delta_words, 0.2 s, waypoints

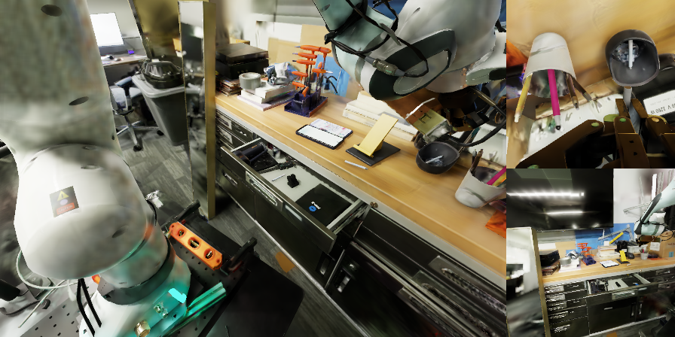R 443 245 417, 59 78 21, -19 -12 97, 5. Camera 429, -2 65 76, 100 3 0

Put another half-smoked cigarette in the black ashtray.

R right 59 down 44 away 49 tipnear 3 ccw 8 tipright 10 close 5
